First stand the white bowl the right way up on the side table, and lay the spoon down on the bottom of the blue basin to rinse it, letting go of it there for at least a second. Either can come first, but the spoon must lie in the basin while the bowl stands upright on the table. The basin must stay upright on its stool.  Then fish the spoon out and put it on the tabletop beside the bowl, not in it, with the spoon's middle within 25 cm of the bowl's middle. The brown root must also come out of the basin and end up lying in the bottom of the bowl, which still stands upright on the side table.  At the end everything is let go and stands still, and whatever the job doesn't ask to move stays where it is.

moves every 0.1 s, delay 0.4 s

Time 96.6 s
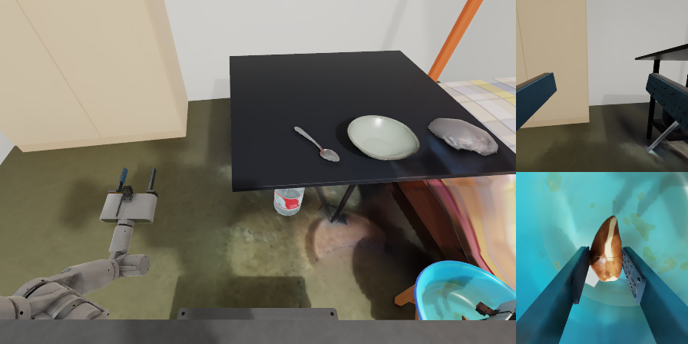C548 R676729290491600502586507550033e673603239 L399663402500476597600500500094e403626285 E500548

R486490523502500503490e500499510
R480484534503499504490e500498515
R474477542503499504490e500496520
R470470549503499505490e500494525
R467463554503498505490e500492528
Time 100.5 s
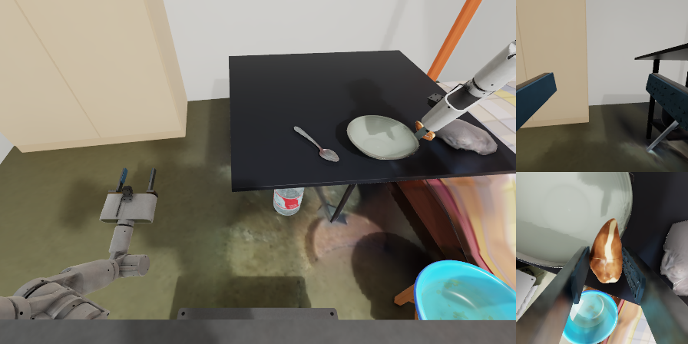C548 R616611396501593538585479548033e648558308 L399663402500477597600500500094e402626285 E500548

R498500501
hold
hold
hold
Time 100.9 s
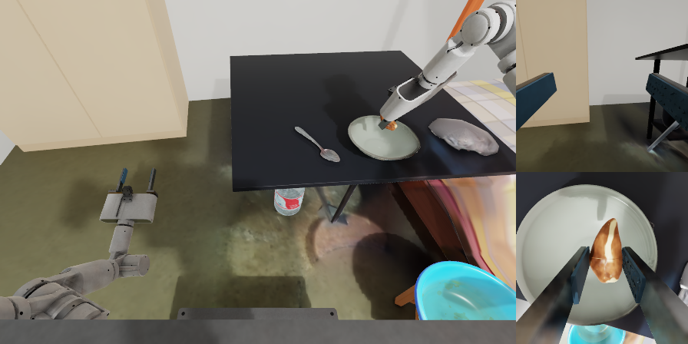C548 R602614403500592539585480548032e633560316 L399663402500477597600500500094e403626285 E500548

R500507499
R500512498
R501514497500500501490
R501513497
R501513498
R500513498
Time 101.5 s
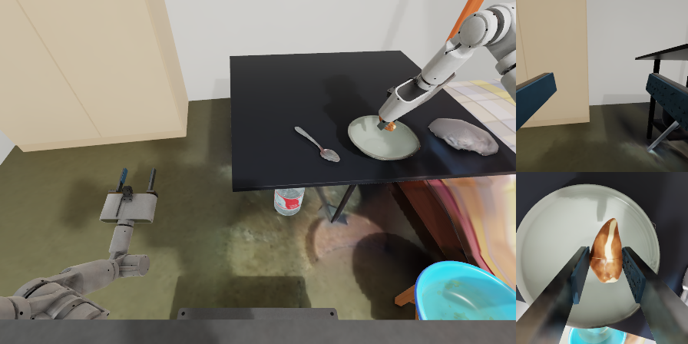C548 R602616403500592539585480548032e633561315 L399663402500477597600500500094e403626285 E500548

R500514498
R500513499
R500513499
R500513499
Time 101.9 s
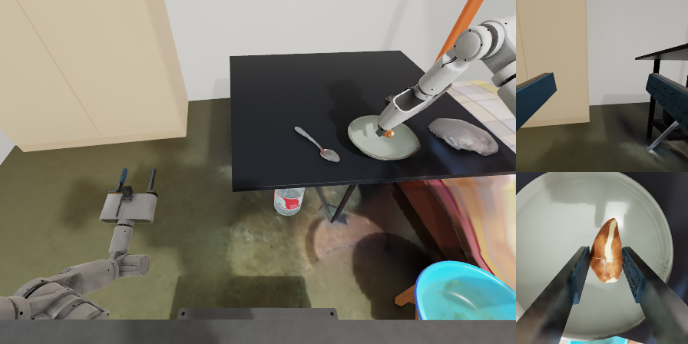C548 R602621402499592539586480548032e635565314 L399663402500477597600500500094e403626285 E500548

R501513499
R500511500
R500508500
R500504500499500501522
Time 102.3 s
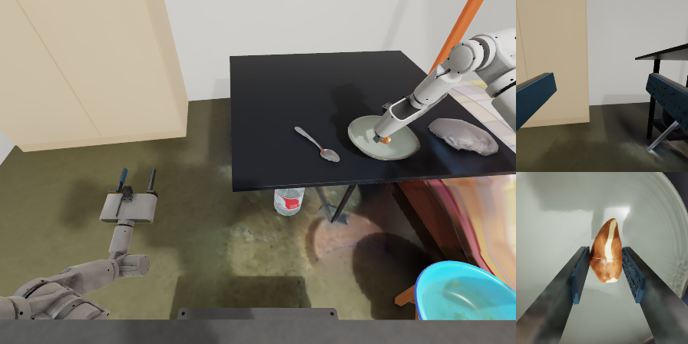C548 R602627402499592539586481548032e636568314 L399663402500477597600500500094e403626285 E500548

R500502500499500501522
R500500500500500500517
hold
hold
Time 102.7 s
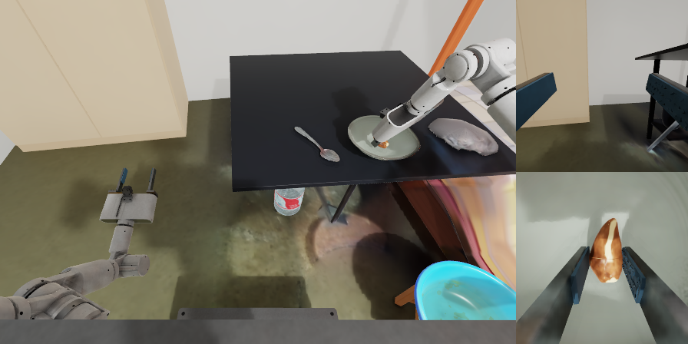C548 R602630402499592538586481548036e636569313 L399663402500477597600500500094e403626285 E500548

hold
hold
R500495500
R500489500
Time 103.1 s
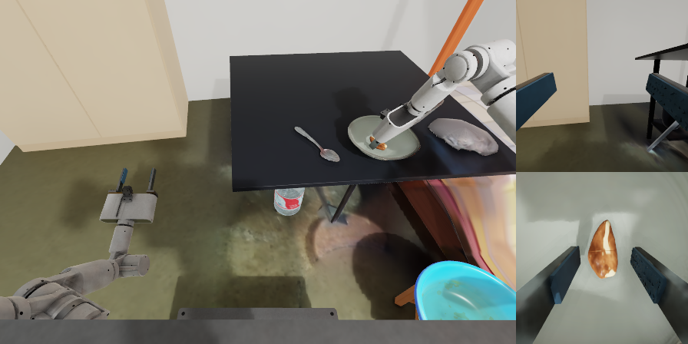C548 R603631402499593538586481548054e636569313 L399663402500477597600500500094e403626285 E500548

R500487500
R500487500
R500487500
R500487501
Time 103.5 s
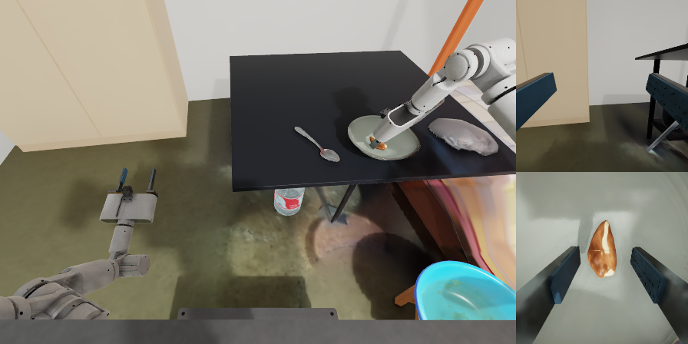C548 R603629402499593538586481548054e636568313 L399663402500477597600500500094e403626285 E500548

R500487501
R500487500
R500486500
R500487500
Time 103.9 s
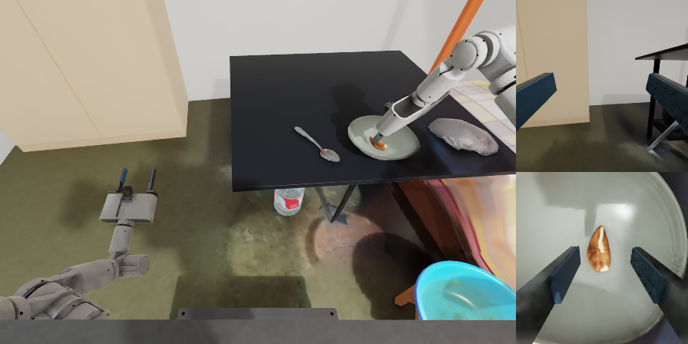C548 R603623402499592538586481548054e636565314 L399663402500477597600500500094e403626285 E500548

R500487500
R500487500
R500487500
R500487500
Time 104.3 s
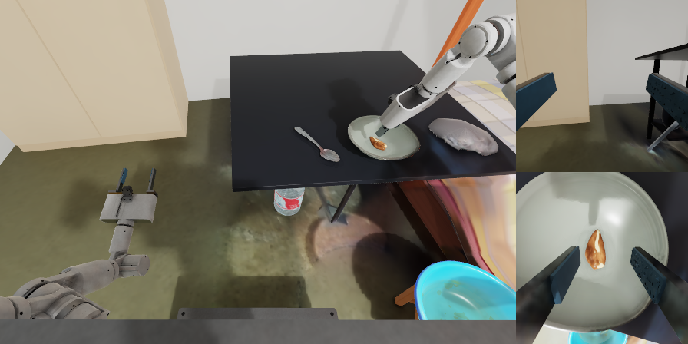C548 R603617402500592538586481548054e635562314 L399663402500477597600500500094e403626285 E500548

R500492500
hold
hold
hold
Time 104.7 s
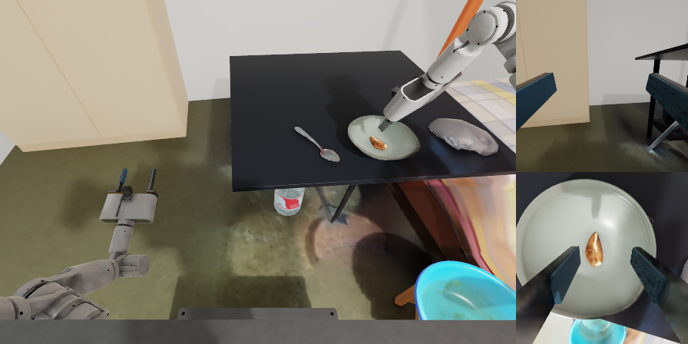C548 R603611402500592538586481548054e635559315 L399663402500477597600500500094e403626285 E500548

hold
hold
hold
hold
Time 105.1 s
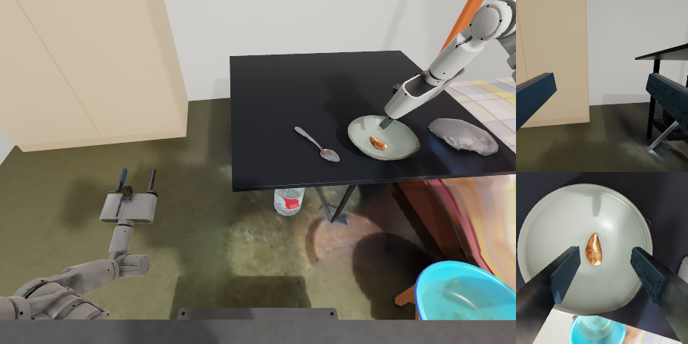C548 R603611402500592538586481548054e635558315 L399663402500477597600500500094e403626285 E500548

hold
hold
hold
hold
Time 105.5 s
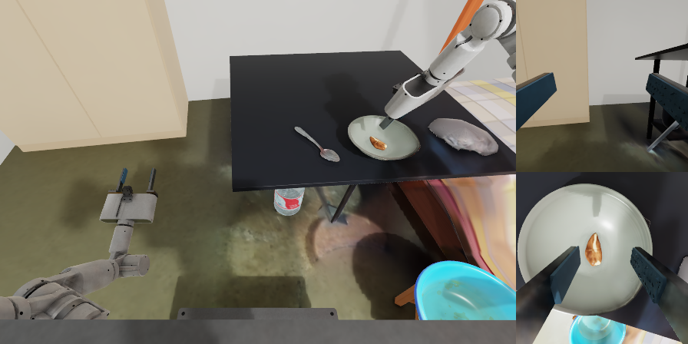C548 R603611402500592538586481548054e635558315 L399663402500477597600500500094e403626285 E500548

hold
hold
hold
hold
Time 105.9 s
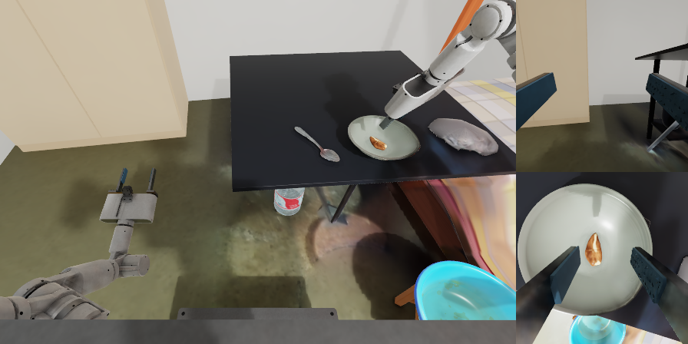C548 R603611402500592538586481548054e635558315 L399663402500477597600500500094e403626285 E500548

done
